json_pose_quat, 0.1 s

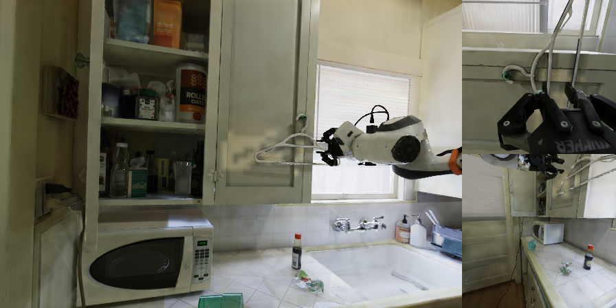R 643 -264 591, 94 -34 3, 2 -3 -100, 35. Camera 104 509 558, 83 -55 -1, -55 -83 4
{"arm": {"position": [0.643, -0.264, 0.591], "rotation": [0.408, -0.407, 0.565, -0.591], "gripper": 0.035}}

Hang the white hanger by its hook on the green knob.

{"done": true}
